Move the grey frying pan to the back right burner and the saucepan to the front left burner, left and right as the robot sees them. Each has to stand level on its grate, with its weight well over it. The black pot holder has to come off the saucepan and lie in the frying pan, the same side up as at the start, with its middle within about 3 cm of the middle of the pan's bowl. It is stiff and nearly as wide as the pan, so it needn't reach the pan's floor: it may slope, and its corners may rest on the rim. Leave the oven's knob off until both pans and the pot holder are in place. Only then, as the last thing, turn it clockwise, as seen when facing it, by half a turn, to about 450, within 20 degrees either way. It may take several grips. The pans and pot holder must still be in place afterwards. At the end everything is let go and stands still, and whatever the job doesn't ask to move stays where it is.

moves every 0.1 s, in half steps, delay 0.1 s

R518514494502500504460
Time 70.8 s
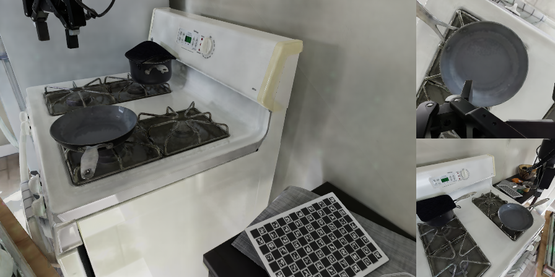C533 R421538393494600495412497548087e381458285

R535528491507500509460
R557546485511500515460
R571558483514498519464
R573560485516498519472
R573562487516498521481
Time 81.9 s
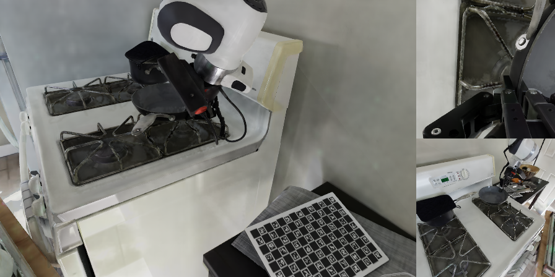C533 R490583407468585542448447567008e424459334

R536526517500516502491
R525528512500514500491
R519524508500512500491
R513522507502510500491
R509512507502508500491
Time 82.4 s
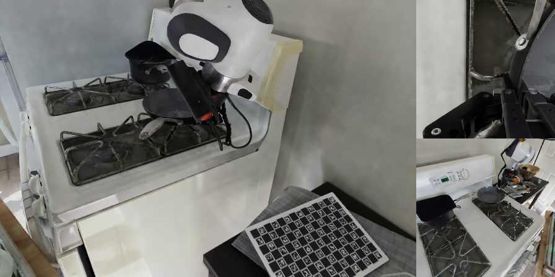C533 R494588408469585542451448570008e427462338

R509512507502506500491
R509512507504506500491
R509512507504506500491
R509512505504506498491
R509508505504504498491
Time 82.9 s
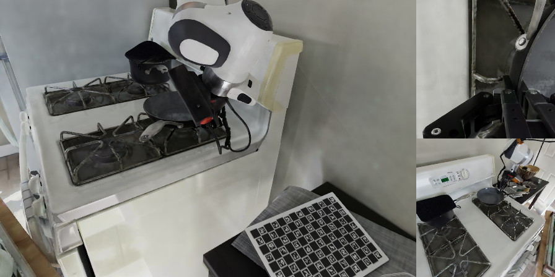C533 R494590409469585542452448570008e428463340

R509504505504504498491
R506502503504504498491
R506502503504506498491
R506502503504506500525
R504502502502504500525
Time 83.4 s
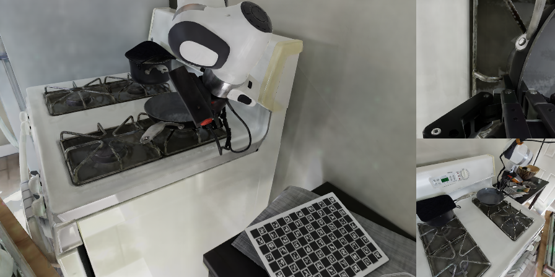C533 R495591409470585543452447570008e428463340

R502500498502502500525
R499504494500500500517
R495506492498500500508
R493508493
R493508493
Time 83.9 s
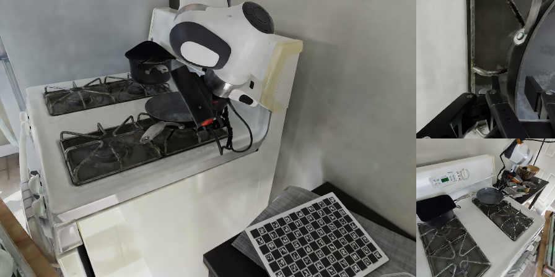C533 R496590410470584545453446570034e429463340

R493508493
R495506492
R497504494
R500502496
hold
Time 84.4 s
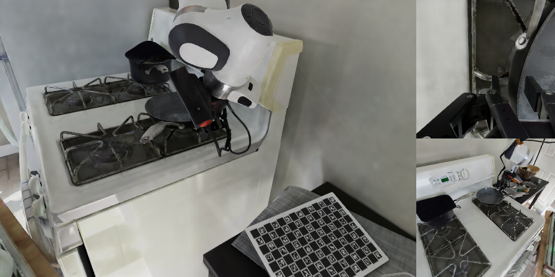C533 R495591409470584545454446571034e429463340

hold
hold
hold
hold
hold
R507476489
